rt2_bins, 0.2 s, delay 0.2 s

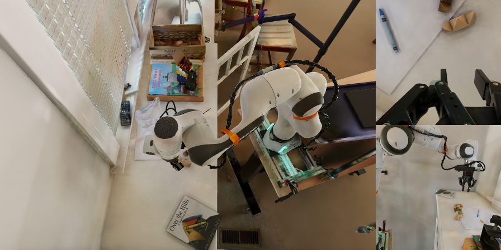R 631 64 127, 0 -4 -100, -37 93 -4, 41. Camera 657 392 1080, -13 -44 -89, -96 29 0

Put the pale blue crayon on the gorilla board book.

0 130 104 126 128 128 138 123
